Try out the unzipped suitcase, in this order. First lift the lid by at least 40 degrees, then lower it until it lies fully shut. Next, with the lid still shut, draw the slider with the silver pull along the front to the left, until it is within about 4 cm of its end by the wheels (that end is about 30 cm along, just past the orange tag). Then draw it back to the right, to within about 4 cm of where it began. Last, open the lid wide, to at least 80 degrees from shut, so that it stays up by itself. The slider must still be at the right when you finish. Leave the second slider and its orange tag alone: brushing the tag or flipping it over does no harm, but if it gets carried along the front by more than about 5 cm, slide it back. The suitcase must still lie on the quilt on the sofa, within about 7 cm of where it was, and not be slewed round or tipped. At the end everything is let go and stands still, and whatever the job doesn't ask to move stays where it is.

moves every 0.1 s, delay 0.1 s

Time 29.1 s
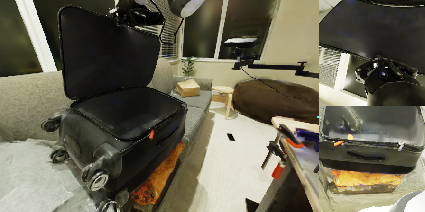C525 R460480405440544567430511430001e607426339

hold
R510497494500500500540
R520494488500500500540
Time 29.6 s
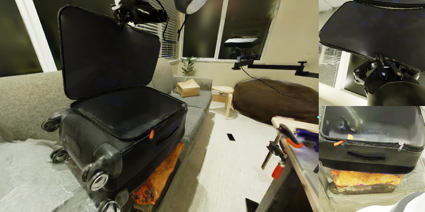C525 R465478402440544567430511430017e611421334

R542489476500500500540
R533491481500500500540
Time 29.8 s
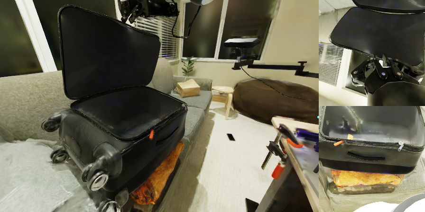C525 R475475396440544567430511430035e617416325

R521495487499500500540
R517497491499500499539
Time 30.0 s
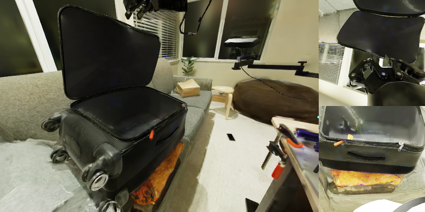C525 R481473393440544567430511430054e620412316

R508499495500500499530
R502501499500500500521
